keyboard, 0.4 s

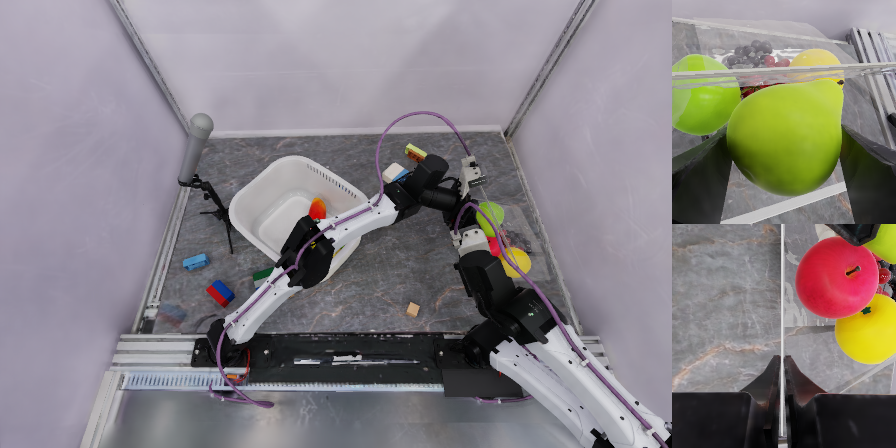R 314 731 280, 15 63 76, 91 -39 14, 2. L 333 697 402, 96 23 -17, -10 -29 -95, 72. Camera 853, -3 87 50, 100 3 0

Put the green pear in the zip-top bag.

R> x2 L> f1 z12
